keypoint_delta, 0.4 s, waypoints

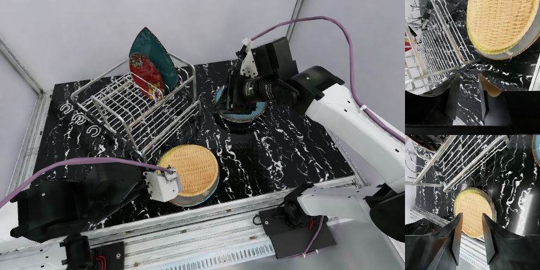R 52 460 409, -60 63 50, 80 52 31, 28. L -148 521 246, 41 62 67, 24 63 -74, 29. Camera 716, 0 82 57, 100 0 0

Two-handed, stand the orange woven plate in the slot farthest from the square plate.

R562584491463478440453508424 L535511482497520463536525457
